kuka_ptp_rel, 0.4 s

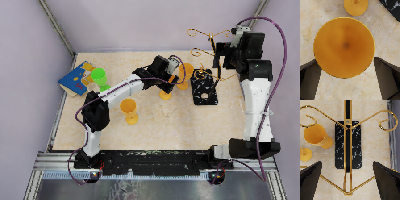R joints -3 80 102 -55 -2 -2, 364 -322 356, 83 0 -55, 0 -100 0, 86. L joints -45 116 103 -32 -1 1, 384 -73 154, 51 -50 -70, -70 -71 -1, 86. Camera -162 -15 954, 48 3 -87, 1 -100 -3

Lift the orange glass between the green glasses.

R: GRIP(86.8)
L: PTP_REL {A1 0.02, A2 2.66, A3 1.78, A4 0.75, A5 0.09, A6 -0.11}
L: GRIP(86.8)
